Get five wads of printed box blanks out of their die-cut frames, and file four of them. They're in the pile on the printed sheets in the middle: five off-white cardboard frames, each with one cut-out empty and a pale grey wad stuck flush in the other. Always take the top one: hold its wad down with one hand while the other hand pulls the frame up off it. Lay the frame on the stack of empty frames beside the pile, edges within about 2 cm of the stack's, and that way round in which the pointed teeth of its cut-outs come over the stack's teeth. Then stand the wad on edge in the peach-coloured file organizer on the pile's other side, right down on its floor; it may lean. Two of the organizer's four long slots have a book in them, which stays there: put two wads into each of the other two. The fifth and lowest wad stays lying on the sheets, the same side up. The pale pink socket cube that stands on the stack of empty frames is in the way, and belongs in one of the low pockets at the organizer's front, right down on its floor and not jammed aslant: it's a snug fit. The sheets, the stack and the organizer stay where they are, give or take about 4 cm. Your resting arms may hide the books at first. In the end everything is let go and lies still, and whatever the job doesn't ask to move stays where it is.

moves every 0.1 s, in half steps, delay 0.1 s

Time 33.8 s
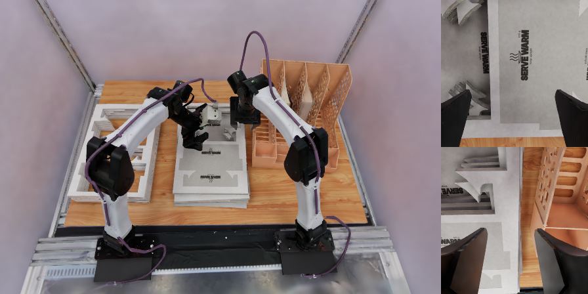C560 R524698385501595531600499500052 L488697370563578498500497400084

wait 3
R495528498 L502530501
R492552494 L503556499
R491566491 L503572497
R494560493 L503572499
R494540504507502503500 L506556505
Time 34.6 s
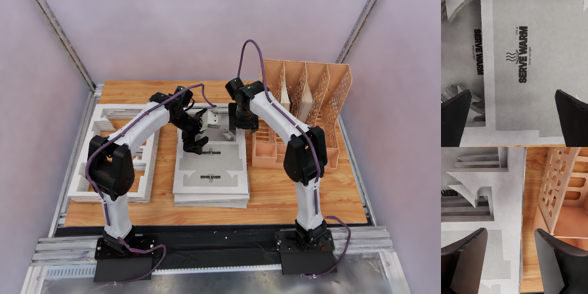C560 R523706384502596529600498501052 L487704369563578497500495400084

R495532506507504503500 L508550508507500499500
R498518504507504503500 L506540505
R498510504507502503500 L504538502
R500510500506502501500 L504534502
R503510499 L501536498
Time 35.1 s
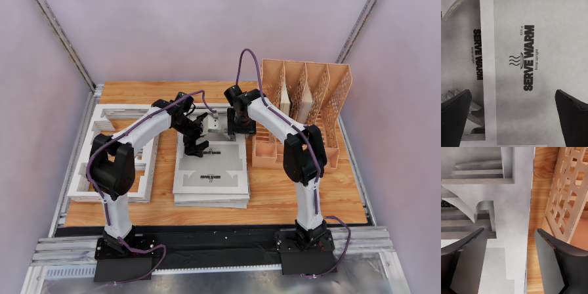C560 R522714384501595531600499501052 L488709370563577498500498400084

R503504499 L501532498
R505504498 L499532497
R506506496 L499534497
R507510494 L497536497
R507506494 L497532497
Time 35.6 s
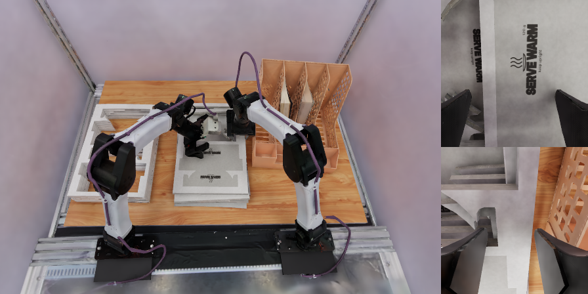C560 R521716385500595532600500501052 L488712371564577499500499400084

R506500496 L497526497
R506498496 L497520497
R507496494 L497520497
R508496492 L497520497
R510496493 L497520497
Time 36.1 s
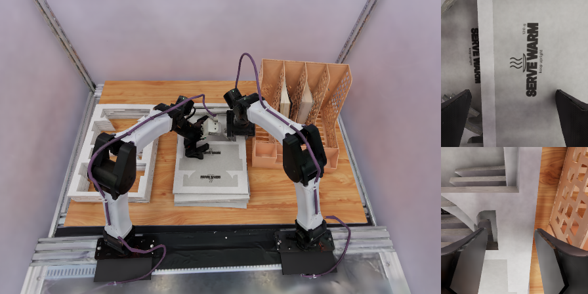C560 R521717385500595532600500501052 L488714370564577499500498400084

R507494494 L497518497
R505490498 L497516497
R503488499 L497514497
R503488499 L497512497
R500490500 L497512497
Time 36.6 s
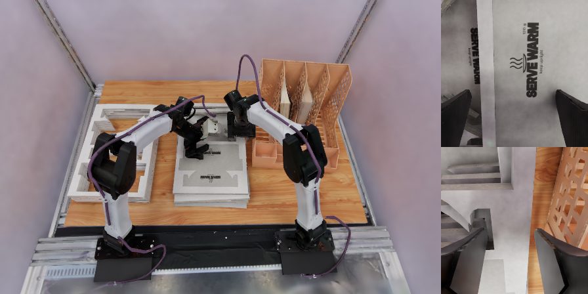C560 R522718384502595532600499500052 L488715370564577499500499400084

R500494500 L497512497
L497512497
L497512497
L497512497
L497512497
L497512497
L497512497
R500502500497500501460 L495516496
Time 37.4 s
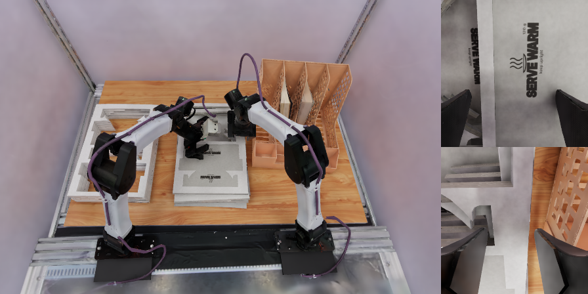C560 R522716384501594533600499500052 L488715370564577499500499400084

R500504500497500501460 L495518496
R500504500497500501460 L495518496
R494502499498500504467 L495518496
R496502500498500504467 L495518496
R496502500498500504467 L495518496
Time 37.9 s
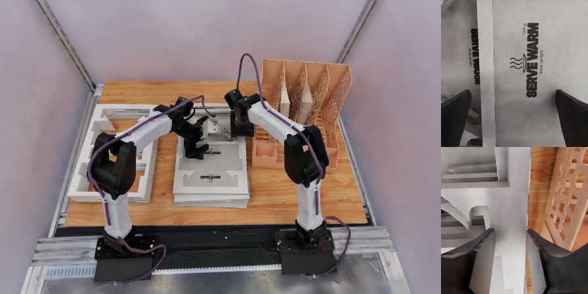C560 R523716384502594533600498499034 L488715370564576499500499400084

R496498500 L495518496
R496492500 L495518496
R496488500 L495518496
R496482500 L495518496
R496474500497500503490 L495518496
R496468500 L495518496
R495464502497500503490 L495518498
R495458502495498502490 L495508498
R494454504494498504490 L495498498499498506500
R494466504496498505490 L495498498499498506500
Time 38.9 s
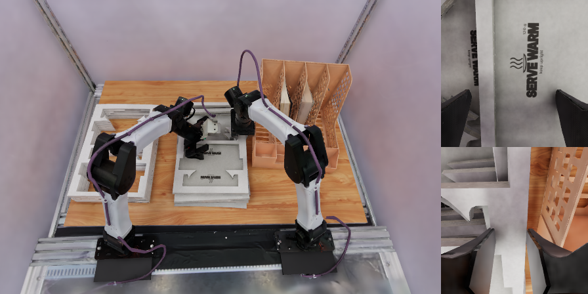C560 R523712384503595531600497499034 L488714370565576499500498400084

R493484501496498505490 L495500498499498506500
R494496499497498503490 L495498498499498506500
R492498503 L495498498499498506500
R490496507 L495498498499498506500
R489496510499498506490 L495500498499498506500
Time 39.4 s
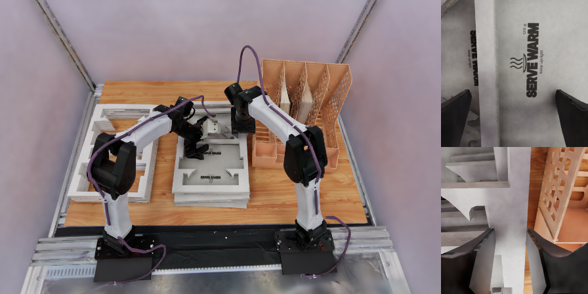C560 R523710383504596529600496499034 L488714370565576499500498400084

R489496510 L495498498499498506500
R490494509 L495500498499498506500
R496496505 L495500498
R501496503 L495500498
R504498502 L494500499
